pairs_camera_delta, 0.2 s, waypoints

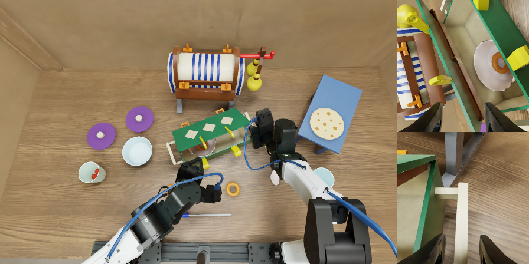R 211 -24 828, -27 -46 84, 92 -37 10, 28. L -4 101 662, 35 -51 78, -21 77 60, 35. Camera 869, -3 -33 -94

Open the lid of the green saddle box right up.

R: position x=-1 y=-1 z=+9 rotation rx=+0.3 ry=+0.1 rz=+0.2 grip=-1 | L: position x=+1 y=-1 z=-1 rotation rx=-0.3 ry=+0.4 rz=+0.1 grip=-1
